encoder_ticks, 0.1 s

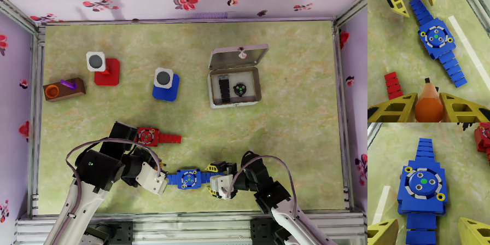R joints 28 84 23 10 -47 -50, 188 -63 53, 2 84 -54, 99 5 11, 54. L joints -23 92 76 -71 34 94, 233 103 164, -18 -53 -83, -89 44 -8, 18. Camera 307 20 862, 9 0 -100, -2 -100 0
2370,3005,2306,2160,1511,1478,54,1792,3096,2910,1243,2437,3123,18

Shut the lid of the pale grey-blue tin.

2359,2918,2286,2147,1510,1483,54,1870,3077,2905,1255,2444,3105,3
